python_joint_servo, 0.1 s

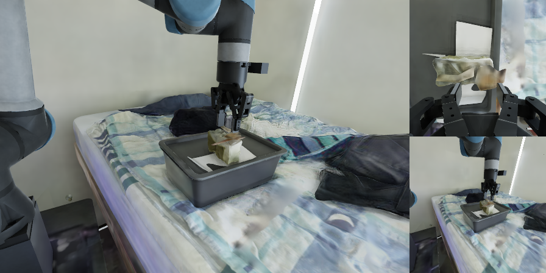R joints -208 -82 103 -111 -91 -29, 528 -135 257, 0 -3 -100, 1 -100 3, 52. Camera 190 -513 422, 53 76 -38, 83 -56 6
arm.servo_j([-3.630, -1.436, 1.789, -1.942, -1.595, -0.502])
arm.gripper.move(0.052)

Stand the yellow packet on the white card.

arm.servo_j([-3.653, -1.514, 1.765, -1.840, -1.589, -0.519])
arm.gripper.move(0.065)
